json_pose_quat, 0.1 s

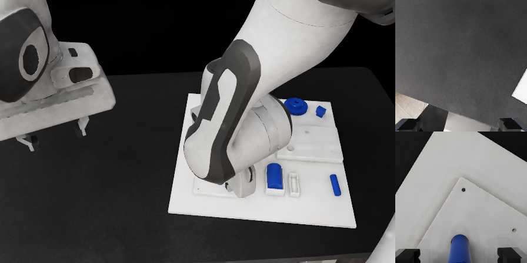R 403 -92 44, 0 -1 -100, 93 37 0, 60. L 334 190 256, 0 -1 -100, 33 -94 0, 58. Camera -121 3 710, 70 -6 -71, -8 -100 0
{"right": {"position": [0.403, -0.092, 0.044], "rotation": [0.002, 0.561, 0.828, -0.004], "gripper": 0.060}, "left": {"position": [0.334, 0.190, 0.256], "rotation": [0.003, 0.986, 0.168, -0.002], "gripper": 0.058}}

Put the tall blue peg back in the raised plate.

{"right": {"position": [0.404, -0.091, 0.038], "rotation": [0.004, 0.563, 0.827, -0.002], "gripper": 0.059}}
